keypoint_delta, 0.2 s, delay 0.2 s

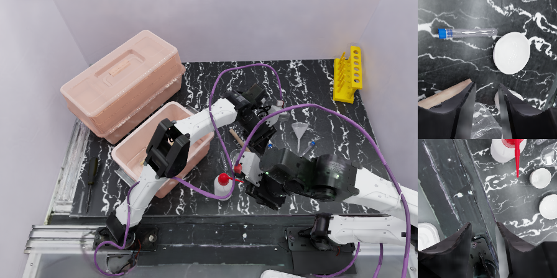R 113 731 251, -53 82 20, 35 -1 94, 29. L 155 868 463, 60 78 -20, 24 -40 -88, 29. Camera 941, -3 86 50, 100 3 0

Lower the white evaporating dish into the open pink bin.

R500500500499500496502500505 L511505494499494492506493484
